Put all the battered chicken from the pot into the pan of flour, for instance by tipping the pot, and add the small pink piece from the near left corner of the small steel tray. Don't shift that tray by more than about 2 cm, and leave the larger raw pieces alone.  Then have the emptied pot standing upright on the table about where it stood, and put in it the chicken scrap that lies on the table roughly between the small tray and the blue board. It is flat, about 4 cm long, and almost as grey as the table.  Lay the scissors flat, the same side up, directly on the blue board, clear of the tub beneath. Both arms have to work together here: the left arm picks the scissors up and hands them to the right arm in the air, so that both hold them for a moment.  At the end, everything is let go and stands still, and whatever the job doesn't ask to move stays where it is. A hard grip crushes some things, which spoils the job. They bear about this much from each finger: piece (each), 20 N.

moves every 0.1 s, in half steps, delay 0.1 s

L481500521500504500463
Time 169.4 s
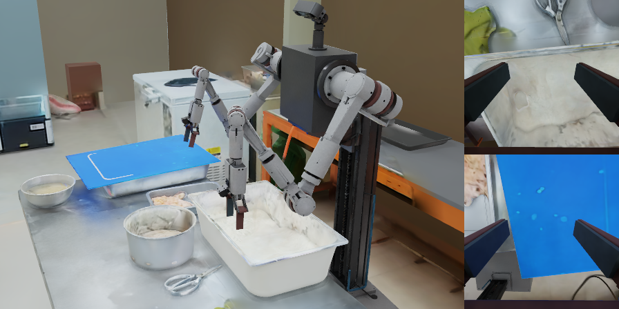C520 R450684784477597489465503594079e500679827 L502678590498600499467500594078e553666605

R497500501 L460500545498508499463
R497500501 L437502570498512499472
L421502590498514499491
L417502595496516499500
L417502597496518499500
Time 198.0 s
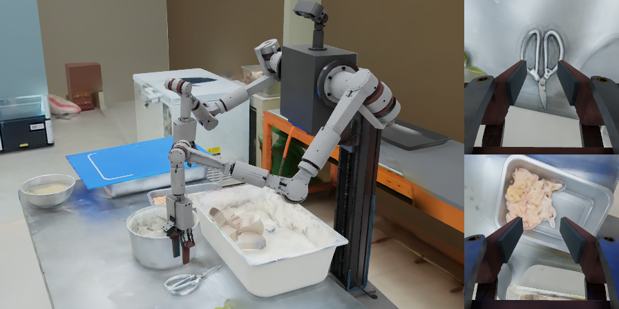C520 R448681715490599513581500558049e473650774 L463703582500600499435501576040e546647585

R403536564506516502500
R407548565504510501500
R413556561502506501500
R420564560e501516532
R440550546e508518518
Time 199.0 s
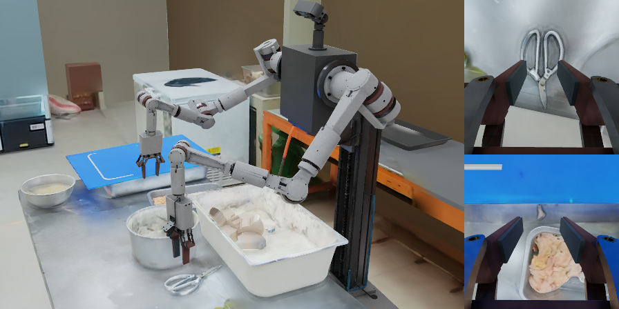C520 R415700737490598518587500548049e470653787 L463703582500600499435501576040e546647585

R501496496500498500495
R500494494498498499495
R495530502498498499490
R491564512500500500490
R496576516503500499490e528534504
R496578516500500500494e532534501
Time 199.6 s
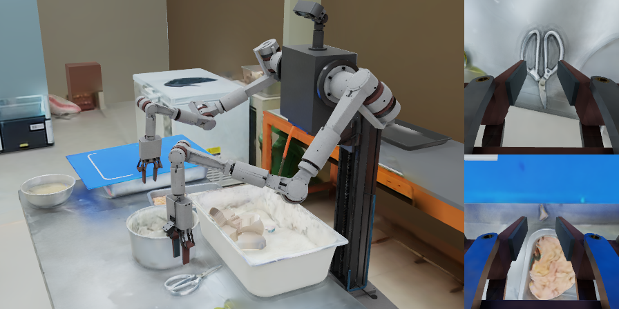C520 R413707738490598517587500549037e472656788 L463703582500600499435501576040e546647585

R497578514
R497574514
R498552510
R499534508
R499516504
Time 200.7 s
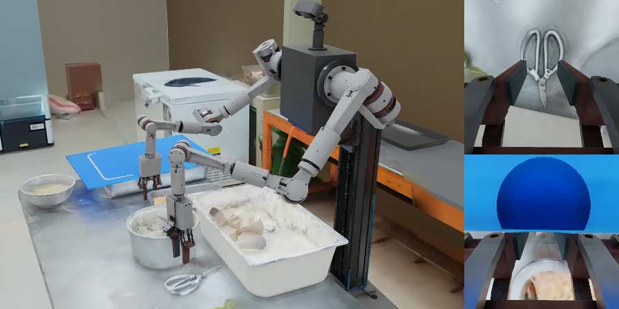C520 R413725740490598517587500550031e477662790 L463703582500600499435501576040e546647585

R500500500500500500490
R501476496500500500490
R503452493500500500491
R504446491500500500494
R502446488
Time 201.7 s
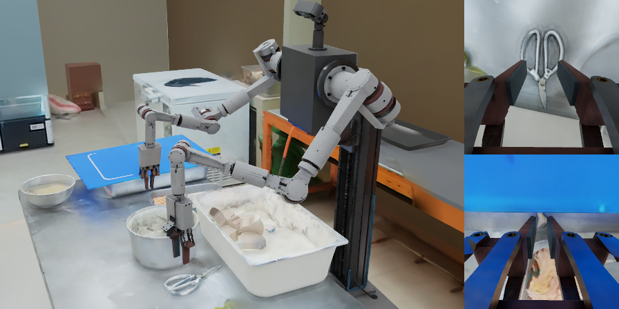C520 R413713739490598518587500550014e476659787 L463703582500600499435501576040e546647585

hold
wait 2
R498520506500500500517
R493540512500500500517
R495548513500502500511
R498550512
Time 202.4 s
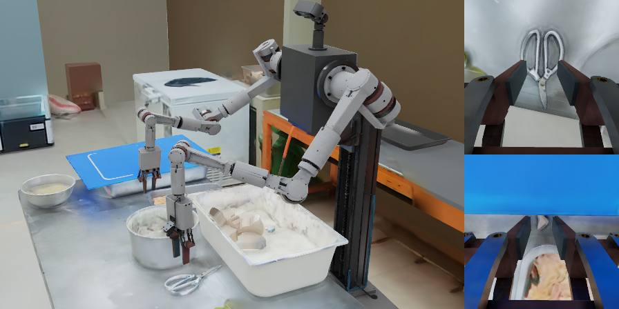C520 R412718740490598517587500550030e477661788 L463703582500600499435501576040e546647585

R499536508
R500522506
R499510502
hold
hold
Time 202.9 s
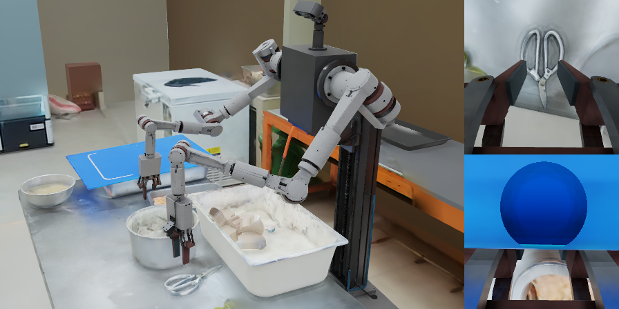C520 R412725741490598517587500549031e478663789 L463703582500600499435501576040e546647585

hold
R500500500500500500495
R500500500500500500495
R500500500500500500495
R500500500500500500490
R500500500500500500495
R498500499500500500490
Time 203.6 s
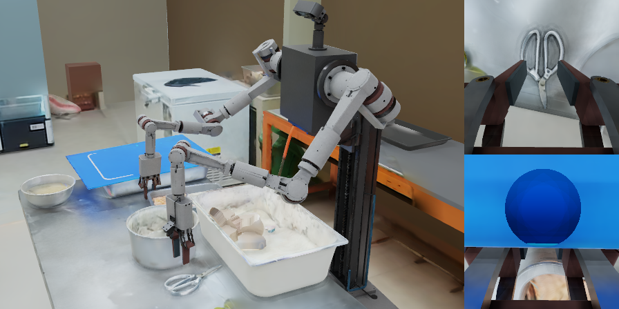C520 R412725741491598517587500550024e478663789 L463703582500600499435501576040e546647585

R497500501500500500491
R498502499500500500493
R500502500500500500495
R500500500500500500495
hold
R500490500500500500506
R501478498
R503460493
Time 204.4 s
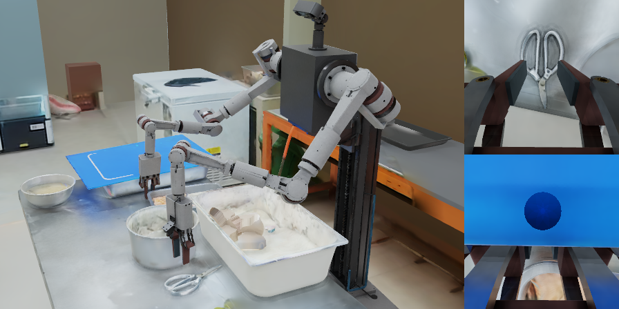C520 R412724741491598517586499550018e478662789 L463703582500600499435501576040e546647585

R504444489
R502450490
R501462492
R501482496
R499496497e507504492
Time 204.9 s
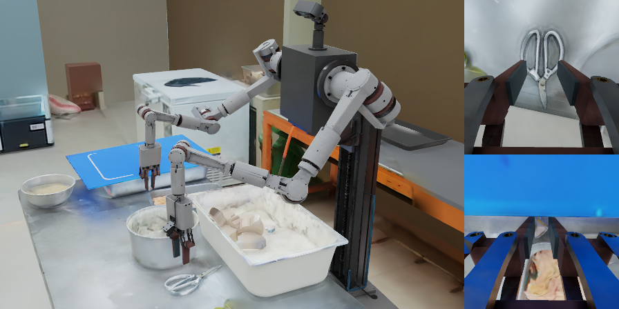C520 R413713740490598518587499550018e476659788 L463703582500600499435501576040e546647585

Re507504492
hold
hold
hold
hold
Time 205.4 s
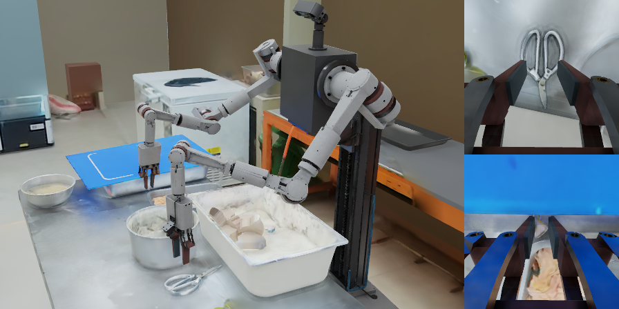C520 R413712739490598517587500550018e476659787 L463703582500600499435501576040e546647585

hold
R501472496
R505444491
R508412479499496502500
R511390472499492504500
R520418446500472506500
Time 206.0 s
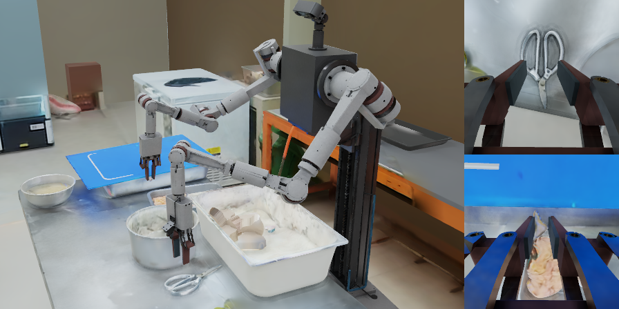C520 R415699737490598518586499551018e474656784 L463703582500600499435501576040e546647585

R529450423500454511500e517498455
R535474417500448511500e529512457
R538486416499448508500
R537490418499448508500
R535490419500446511500
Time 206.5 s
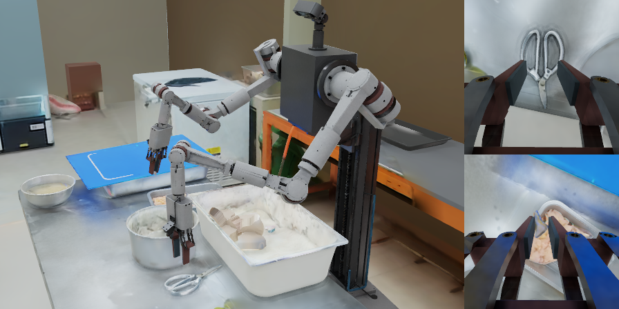C520 R423687717476597509555506583018e477654775 L463703582500600499435501576040e546647585

R536490422500446511500
R536490422500448511500e524510475
R535488419500448511500e525508473
R540490417499448508500
R537488420500448511500
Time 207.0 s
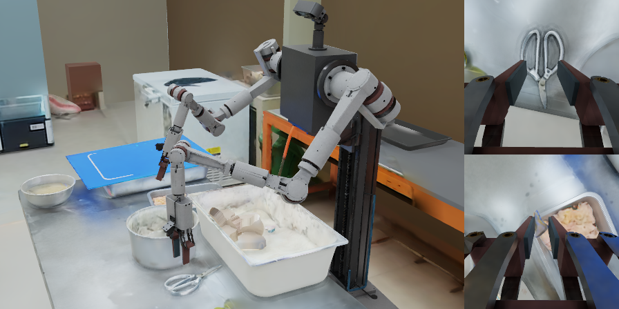C520 R432685695465594494506509599018e481656770 L463703582500600499435501576040e546647585

R536488422500448511500
R537488420501448509500
R536490422500448511500e515498478
R534488421500448511500e515500478
R538490420499448508500
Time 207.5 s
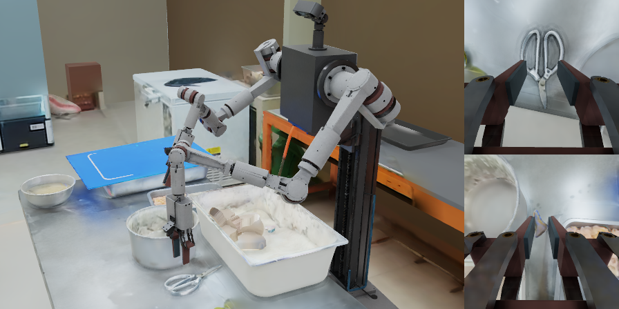C520 R442682672464590475455507589018e483655765 L463703582500600499435501576040e546647585

R537490420499448508500
R537490420500448511500
R526516420501454509500
R516544418500460506500
R501568436500476504500e528508476
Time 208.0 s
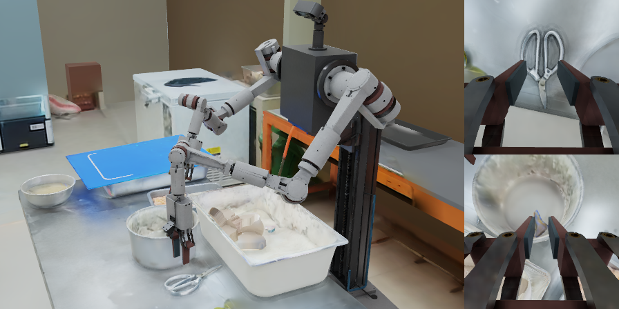C520 R450683650473587459418502558018e484652760 L463703582500600499435501576040e546647585

R487584455501492503500e534512478
R487588461
R484590468
R483582470
R485574473
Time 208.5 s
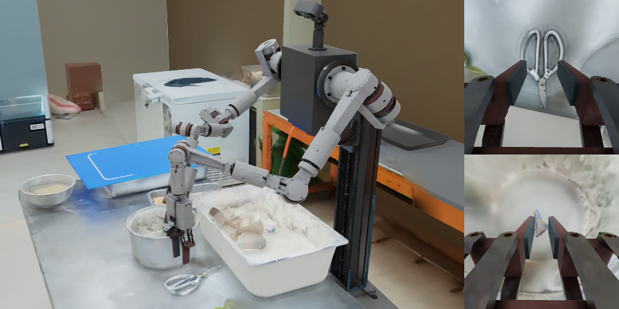C520 R446704637474586457414500551018e490653755 L463703582500600499435501576040e546647585

R486564474
R489556477
R491544479
R491540484
R495522492
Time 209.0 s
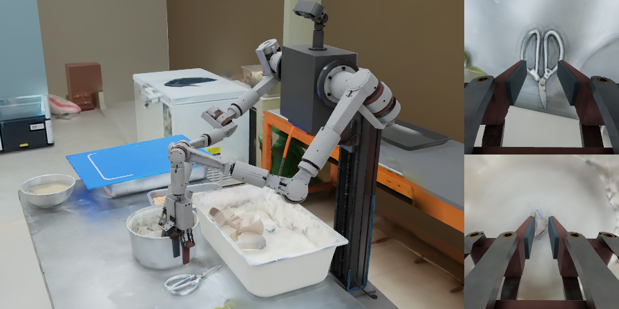C520 R443721631475587457414500551018e494650748 L463703582500600499435501576040e546647585

R501504498
hold
hold
R500500500500500500522
R498500499500500500522
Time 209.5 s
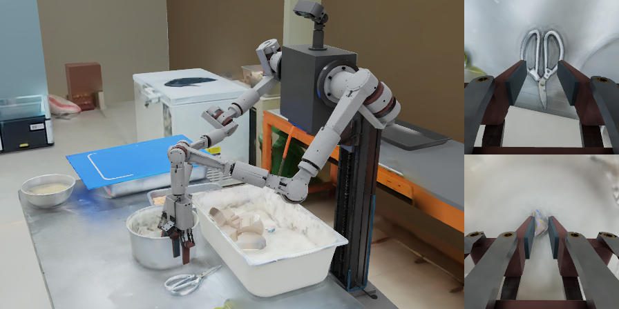C520 R443722630475587457414500551021e495648747 L463703582500600499435501576040e546647585

R500500500500500500514
hold
hold
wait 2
R507474511
R513450522
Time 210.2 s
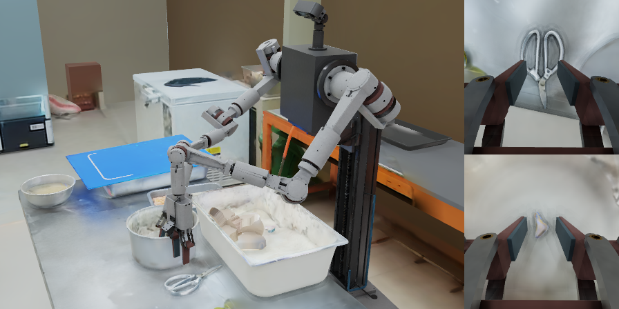C520 R443720630475587457414500551039e494649747 L463703582500600499435501576040e546647585

R517428530 L500522500
R519410535 L502544501
R519396539 L506558502500502500500
R521386540 L506566502
R522384538 L506564500
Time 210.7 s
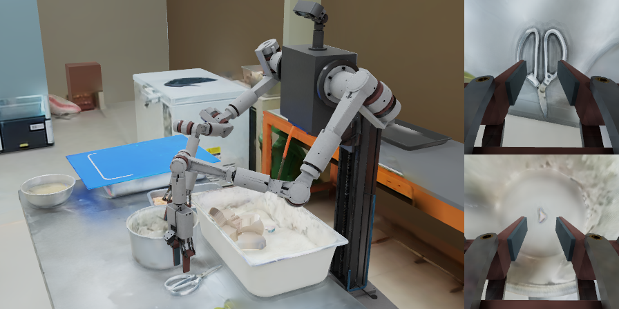C520 R449698639475587457414500551039e490652755 L463712582499600499436500576040e548650586

R520388537 L506562502501502498500
R517414528 L502548501
R508440518e500494494 L502534501
R504470508e507500494 L502516501
R502494501 L502504501
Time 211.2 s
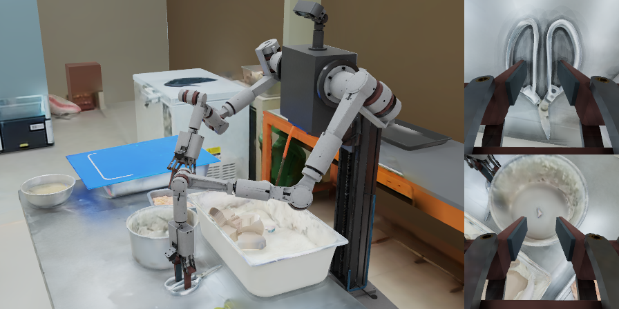C520 R452675648474587457414500551039e485650757 L463725582500600499436501577040e550653588

hold
hold
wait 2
R499496508500510496507 L500500500500500500470
R497492518501520492507 L500500500500500500470
R498488527500532487505 L500500500500500500480
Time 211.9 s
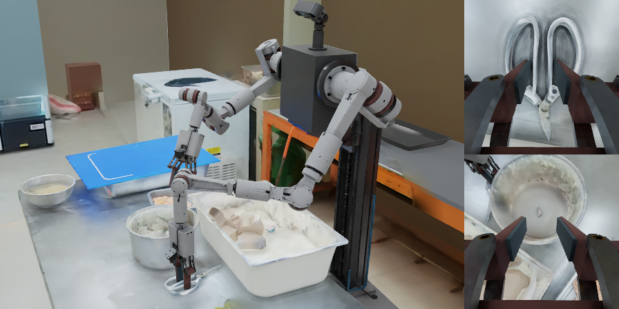C520 R453675649474587459417502556043e486650756 L464725582500600499436501577028e550653588

R498486533499540485500 L500500500500500500486
R497484537498544482500 L491472496500500500486
R496484539498546482500 L481446493500500500486
R497482537500544483500 L464414487
R498484540501546481500 L455392483
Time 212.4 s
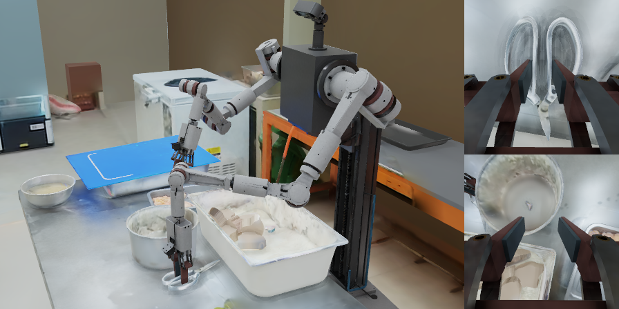C520 R452671660473591470447513584045e488649753 L461718581501600499436501577025e547649587

R498482540498546482500 L464378489
R497482537498546482500 L475372497
R497482537501544481500 L485376518502492501490
R497482537500544483500 L489382541504484501490
R497482537500546483500 L493424581506472500490e470496546
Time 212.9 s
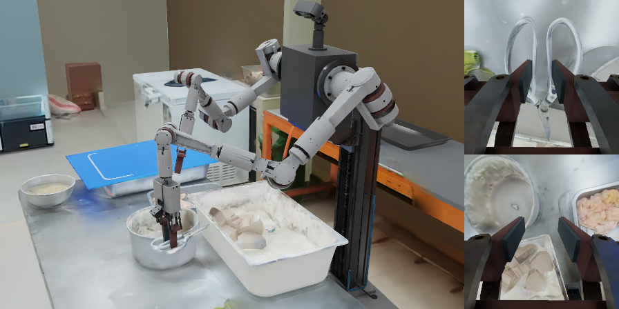C520 R451667671479596481492518598045e489645750 L455686582502600500433501574025e536635588

R498484540499546480500 L501462611509460499490e472526569
R498484540498546482500 L504486632511458500490
R498484540500546483500e486486503 L506498631510458497490
R497482537500546483500e481484506 L508502631510458497490
R493482540500546483500 L508502631511456498490
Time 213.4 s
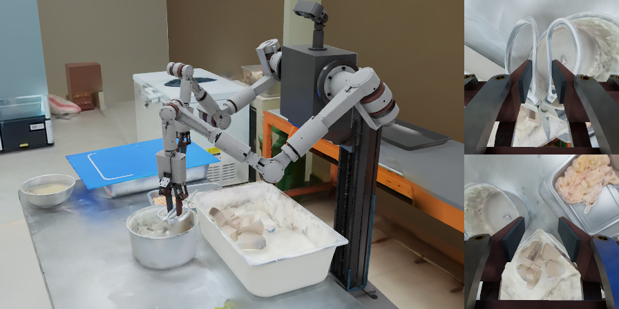C520 R451663682489599488539515591045e488642749 L456677612501600508409498542025e530641605

R496484539498544482500 L508502631511456498490
R496484539498546482500 L508502633511458498490
R496484539501546481500 L508500631511458498490
R497482537501546481500 L511500630510456497490
R500492528498544482500 L510502626510456497490e511522562
